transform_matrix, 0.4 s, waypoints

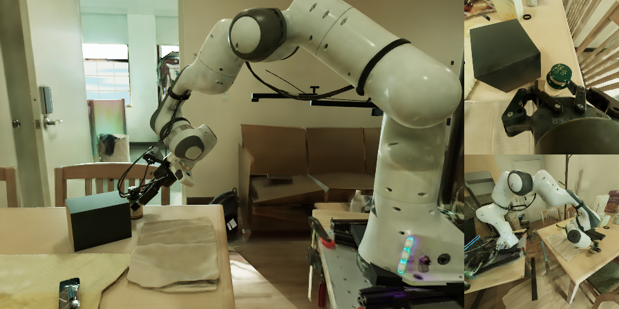R 707 -268 52, 70 21 -68, 29 -96 0, 74. Camera 249 616 434, 15 -96 -22, -99 -16 2
matrix: 0.656 0.289 0.697 0.707 0.195 -0.957 0.214 -0.268 0.729 -0.004 -0.684 0.052; gripper: 0.074

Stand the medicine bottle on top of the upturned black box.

matrix: 0.648 0.281 0.708 0.714 0.186 -0.960 0.211 -0.272 0.738 -0.005 -0.674 0.054; gripper: 0.034
